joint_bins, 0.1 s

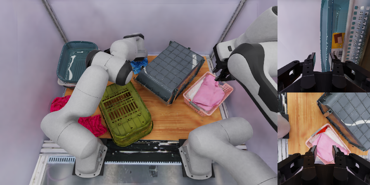R joints 17 -68 -16 -152 -13 95 -129, 256 -331 404, 16 5 -99, 98 7 17, 34. L joints -31 60 9 -77 60 67 -94, 592 299 159, -18 98 6, -1 6 -100, 31. Camera -161 10 953, 50 2 -86, 1 -100 -1

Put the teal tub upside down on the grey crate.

128 129 128 128 128 128 128 102 128 130 128 128 130 127 128 93
